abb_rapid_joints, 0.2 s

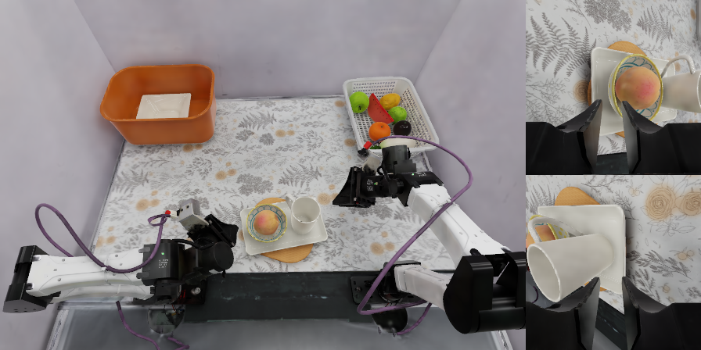R joints 4 67 42 -36 -36 15, 226 -182 118, 34 61 -71, 10 -78 -62, 23. L joints -82 41 27 -40 -53 -91, 141 129 129, 85 -23 -48, 12 -79 60, 22. Camera -128 24 852, 52 2 -86, 0 -100 -2
T_ROB_R: MoveAbsJ [3.8,67.5,42.1,-36.5,-36.3,14.9], vmax, fine, tool0;
T_ROB_R: g_MoveTo 23.2;
T_ROB_L: MoveAbsJ [-82.0,41.3,27.1,-39.7,-53.4,-90.9], vmax, fine, tool0;
T_ROB_L: g_MoveTo 22.1;

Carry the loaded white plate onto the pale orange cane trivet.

T_ROB_R: MoveAbsJ [3.0,66.8,43.4,-37.3,-37.0,14.1], vmax, fine, tool0;
T_ROB_R: g_MoveTo 22.6;
T_ROB_L: MoveAbsJ [-82.1,40.9,26.9,-39.7,-53.8,-90.7], vmax, fine, tool0;
T_ROB_L: g_MoveTo 22.8;
